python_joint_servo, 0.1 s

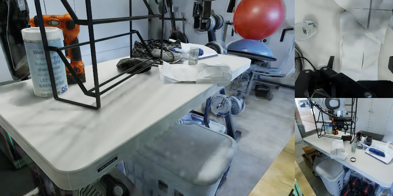R joints 8 7 -17 -112 3 117 -63, 570 -84 198, -2 1 -100, -79 61 2, 89. Camera 64 648 280, 68 -60 -42, -66 -75 1
arm.servo_j([0.145, 0.114, -0.304, -1.950, 0.049, 2.050, -1.105])
arm.gripper.move(0.089)

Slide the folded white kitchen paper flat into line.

arm.servo_j([0.147, 0.106, -0.303, -1.952, 0.045, 2.050, -1.098])
